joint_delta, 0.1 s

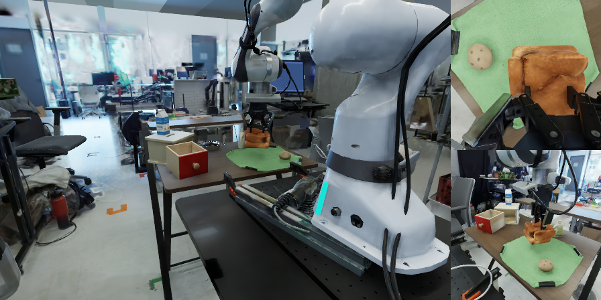R joints -3 28 -6 -118 4 146 11, 585 -89 108, 0 1 -100, 38 92 0, 51. Camera -311 396 350, 89 -34 -30, -35 -94 0

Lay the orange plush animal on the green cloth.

R496527505509504524492460
